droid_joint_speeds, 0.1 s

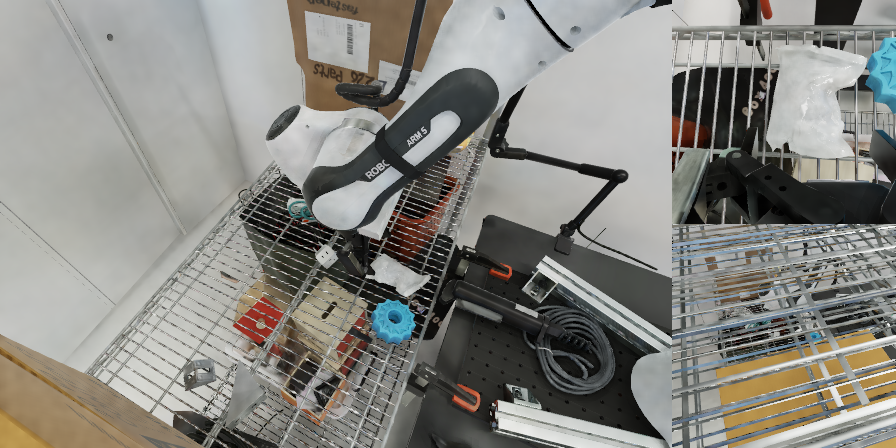R joints -10 42 12 -103 -19 115 12, 512 -29 73, -48 -17 -86, -9 99 -14, 88. Camera 395 362 679, 31 -54 -78, -87 -49 0

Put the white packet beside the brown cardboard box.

[0.00, -0.01, 0.01, -0.01, 0.00, 0.01, -0.01, 0.01]
